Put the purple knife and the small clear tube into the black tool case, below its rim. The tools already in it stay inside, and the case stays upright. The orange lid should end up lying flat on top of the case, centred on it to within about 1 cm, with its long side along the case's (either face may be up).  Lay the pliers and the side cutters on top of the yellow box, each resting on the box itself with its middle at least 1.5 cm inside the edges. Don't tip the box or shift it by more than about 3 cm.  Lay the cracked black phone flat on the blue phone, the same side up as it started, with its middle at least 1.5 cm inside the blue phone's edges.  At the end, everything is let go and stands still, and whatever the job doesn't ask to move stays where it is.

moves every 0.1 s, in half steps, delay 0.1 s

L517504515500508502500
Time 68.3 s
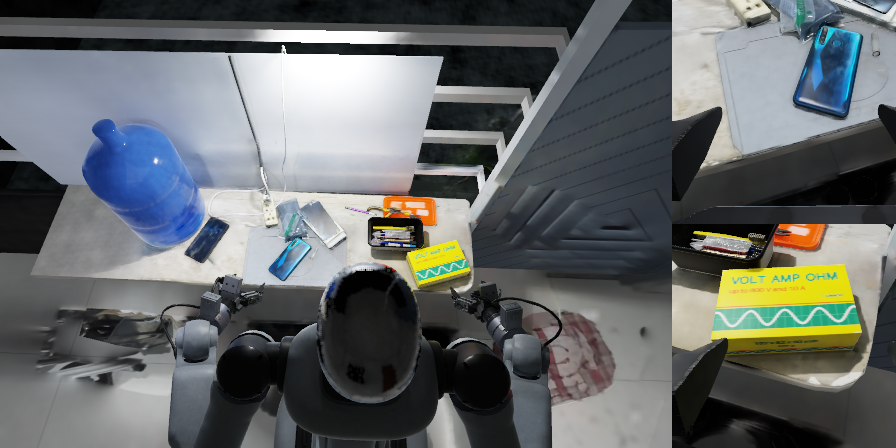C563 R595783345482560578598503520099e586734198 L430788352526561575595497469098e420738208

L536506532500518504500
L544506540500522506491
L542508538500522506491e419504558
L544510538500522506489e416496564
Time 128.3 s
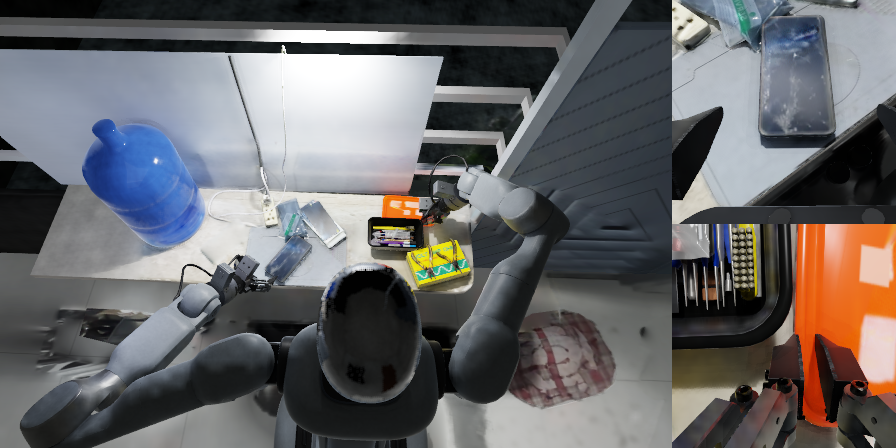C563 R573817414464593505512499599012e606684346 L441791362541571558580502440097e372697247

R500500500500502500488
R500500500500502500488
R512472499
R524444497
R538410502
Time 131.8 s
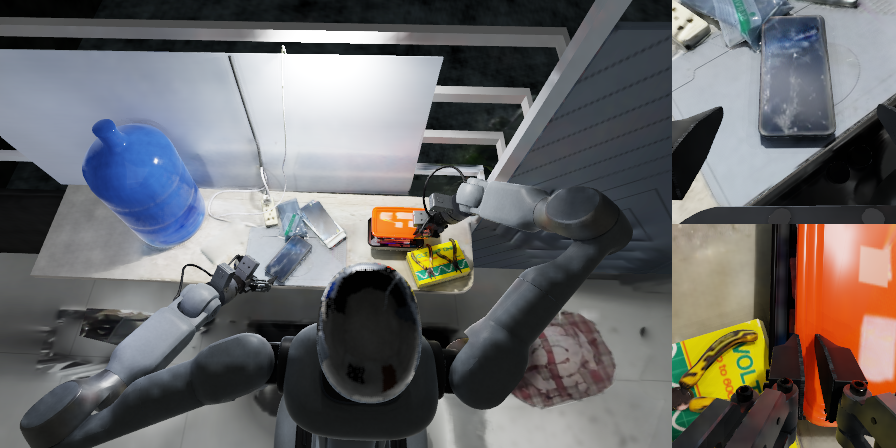C563 R560795389462592505505496600012e616659331 L441791362541571558580502440097e372697247

R485538475
R495540486
R498524496500498500514
R498506502500498500512
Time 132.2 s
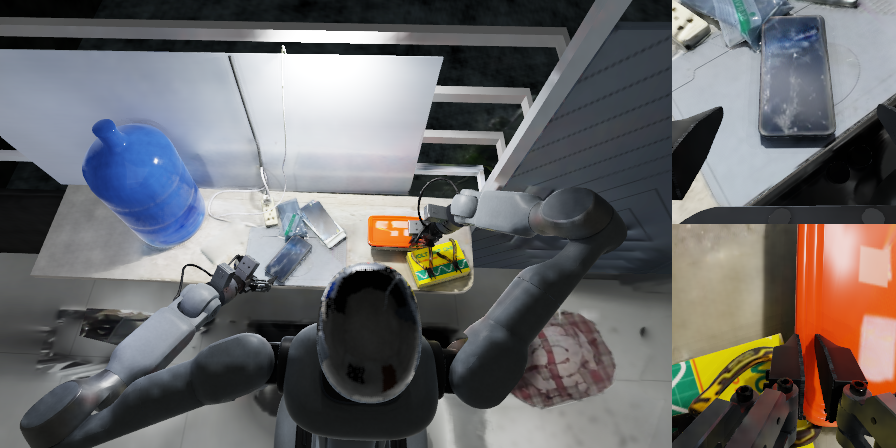C563 R558801385462592505504497600013e616661332 L441791362541571558580502440097e372697247

R498500502500500500510
hold
hold
hold
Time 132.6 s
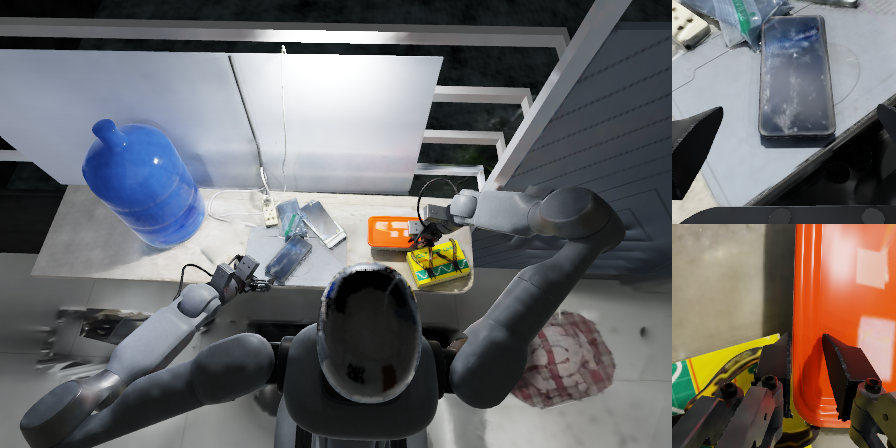C563 R558801386462592505504497600023e616661332 L441791362541571558580502440097e372697247

hold
R508462500500500500511
R516422499500500500511
R540404504502500500540
R560412499502500500537
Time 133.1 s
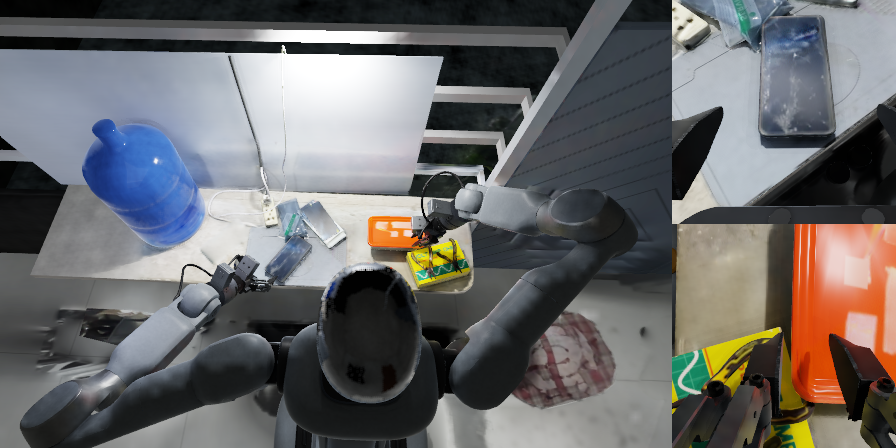C563 R562789385462592504504497600042e619655326 L441791362541571558580502440097e372697247

R568424500502502500540
R560430499500502500538
R534460500500500500527
R516486505502500500514
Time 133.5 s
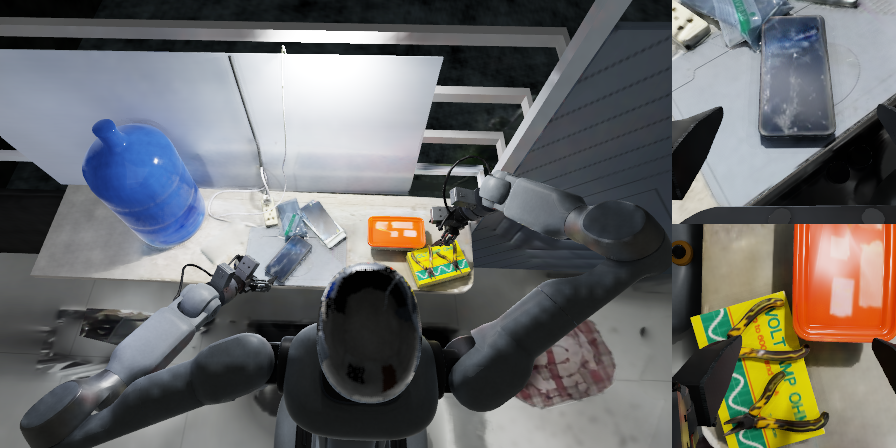C563 R572776385462592505505497600094e623650316 L441791362541571558580502440097e372697247

R504500498
hold
hold
hold
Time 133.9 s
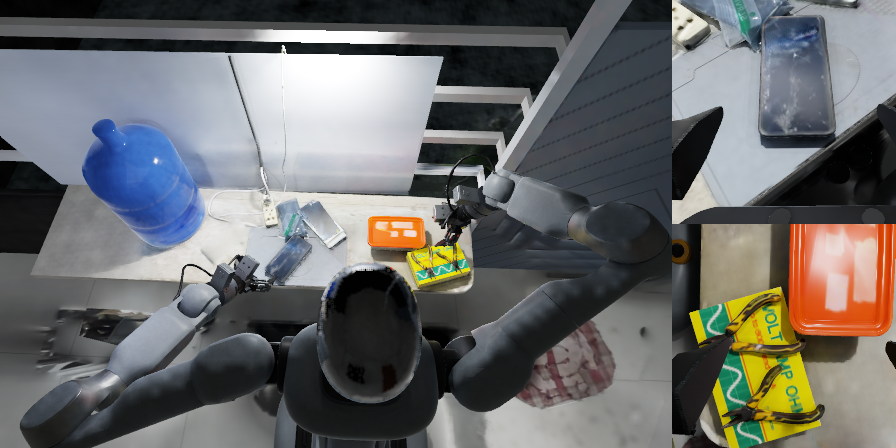C563 R573776385462592505505497600097e624649315 L441791362541571558580502440097e372697247

hold
hold
hold
hold
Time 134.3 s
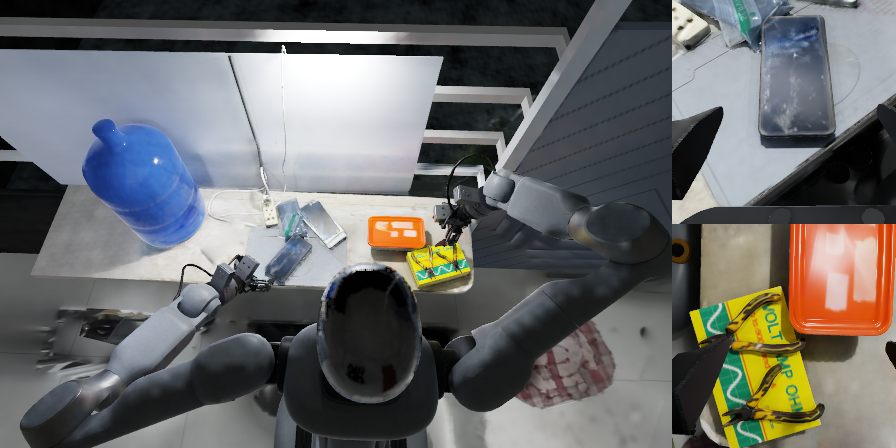C563 R573776385462592505504497600097e624649315 L441791362541571558580502440097e372697247

hold
hold
hold
hold
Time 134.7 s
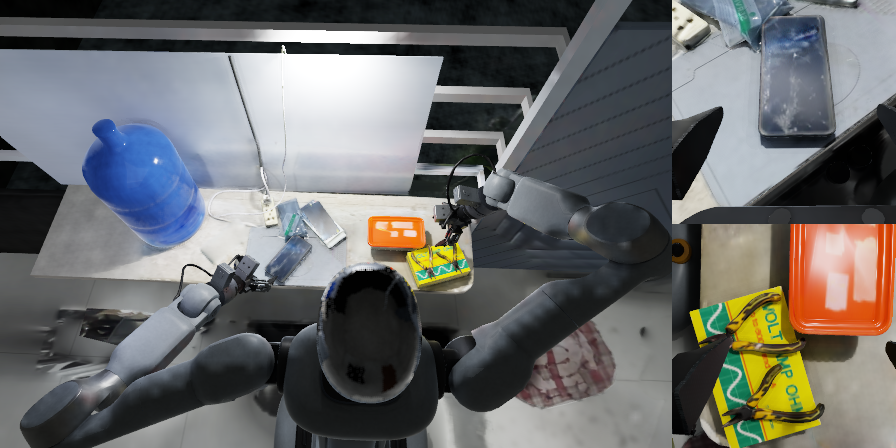C563 R573776385462592505504497600097e624649315 L441791362541571558580502440097e372697247

hold
hold
hold
hold
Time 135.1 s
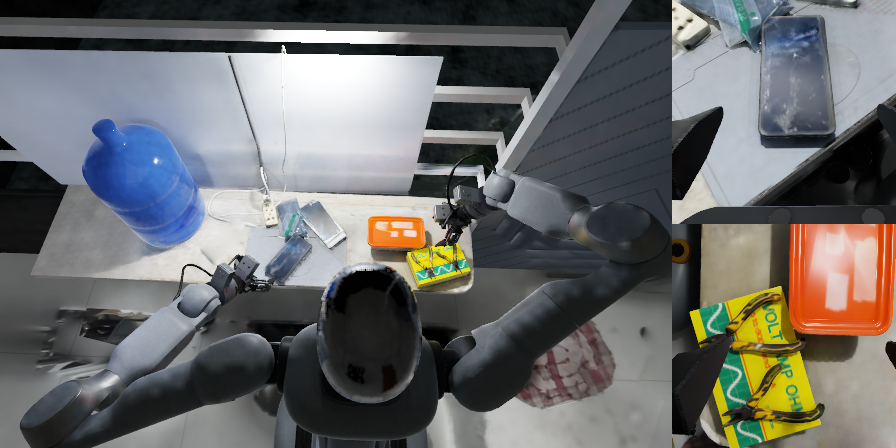C563 R573776385462592505504497600097e624649315 L441791362541571558580502440097e372697247

done
